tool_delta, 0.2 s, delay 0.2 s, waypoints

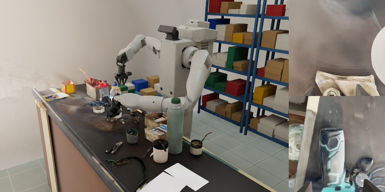R -190 667 2115, 1 97 -24, -68 -17 -72, 50. L -247 809 1764, -35 82 45, 78 -1 62, 38. Camera 844, 0 34 94, 100 0 0

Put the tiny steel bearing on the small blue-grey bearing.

R500501499500501499501 L497497502501500501501
